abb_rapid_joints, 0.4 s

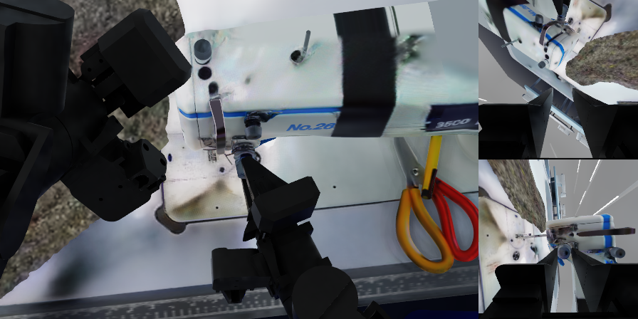R joints 43 98 14 79 24 -82, 318 -38 125, 95 31 -8, 11 -8 99, 21. L joints -22 82 90 -55 0 131, 355 82 304, 64 -26 -72, -25 82 -52, 31. Camera 85 -1 847, 32 -4 -95, -11 -99 0
T_ROB_R: MoveAbsJ [42.6,97.6,13.6,78.7,24.2,-81.6], vmax, fine, tool0;
T_ROB_R: g_MoveTo 21.4;
T_ROB_L: MoveAbsJ [-22.4,82.2,90.4,-54.7,0.0,131.1], vmax, fine, tool0;
T_ROB_L: g_MoveTo 30.7;

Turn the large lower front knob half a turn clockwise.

T_ROB_R: MoveAbsJ [42.1,98.1,13.4,79.5,23.0,-67.1], vmax, fine, tool0;
T_ROB_R: g_MoveTo 15.6;
T_ROB_L: MoveAbsJ [-22.0,80.9,89.2,-53.9,-0.3,128.8], vmax, fine, tool0;
T_ROB_L: g_MoveTo 31.2;
